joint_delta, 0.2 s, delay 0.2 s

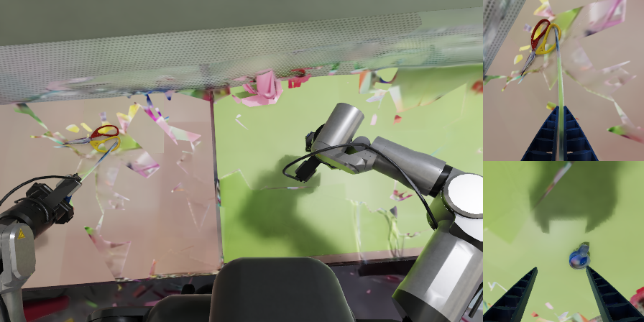R joints -82 -60 83 -93 103 -73 10, 440 -220 91, 13 -12 -98, 68 74 0, 67. L joints 19 53 33 -111 -114 -70 -35, 321 514 125, 55 1 -83, -60 -69 -40, 6. Camera 152 0 1023, 28 2 -96, 0 -100 -2

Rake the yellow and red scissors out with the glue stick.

R500500500500500500500501 L505501509515526500545494
